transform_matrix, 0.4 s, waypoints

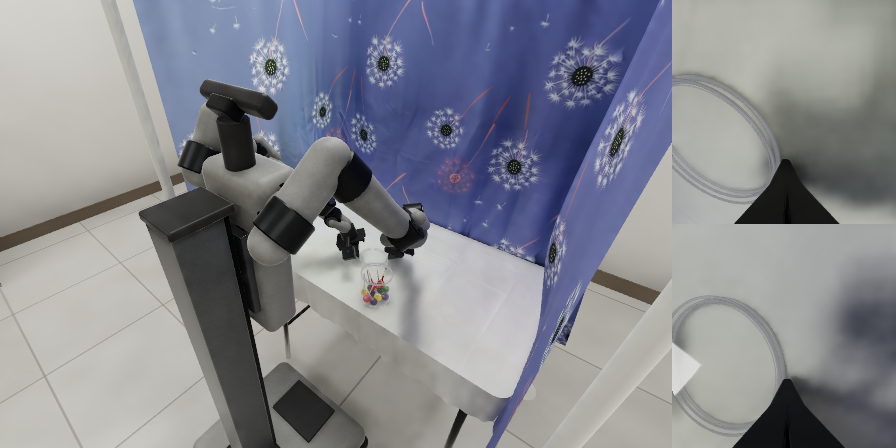R 496 -66 19, 2 44 -90, 62 -71 -33, 0. L 436 33 14, 25 -24 -94, -53 78 -34, 0. Camera -353 -539 814, 63 54 -56, 65 -76 0
right matrix: 0.783 0.622 0.024 0.496 0.551 -0.711 0.437 -0.066 0.289 -0.329 -0.899 0.019; gripper: 0.000
left matrix: -0.809 -0.533 0.249 0.436 -0.584 0.776 -0.238 0.033 -0.066 -0.337 -0.939 0.014; gripper: 0.000

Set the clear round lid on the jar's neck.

right matrix: 0.785 0.620 0.008 0.490 0.552 -0.704 0.447 -0.063 0.283 -0.346 -0.895 0.018
left matrix: -0.818 -0.520 0.245 0.437 -0.572 0.778 -0.260 0.021 -0.056 -0.353 -0.934 0.017
